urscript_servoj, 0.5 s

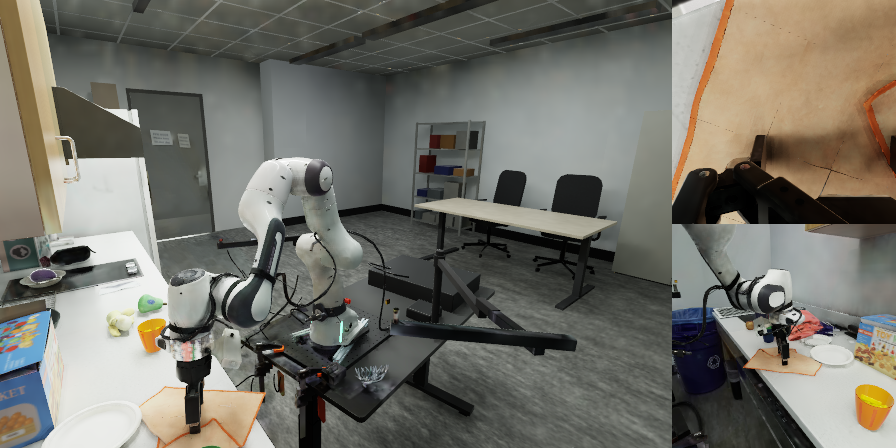R joints 10 18 0 -125 2 146 41, 567 104 4, 5 2 -100, 52 85 5, 88. Camera 856 776 622, -74 -64 -23, -65 76 0
servoj([0.1821, 0.3060, -0.0046, -2.1829, 0.0272, 2.5441, 0.7097])
rq_move(1)

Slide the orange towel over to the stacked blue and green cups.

servoj([0.1923, 0.3104, -0.0139, -2.1840, 0.0220, 2.5380, 0.7203])
rq_move(2)
